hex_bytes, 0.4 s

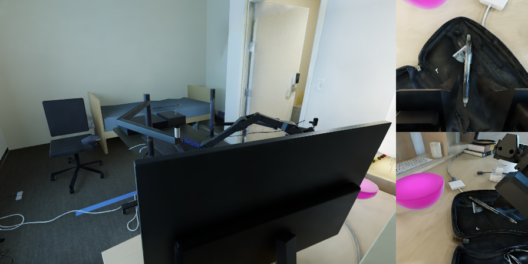R 575 546 943, 31 89 -33, -89 15 -44, 26. Camera 603, 0 33 94, 100 0 0

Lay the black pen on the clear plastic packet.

7DC7F79277CC83C7E0B2A
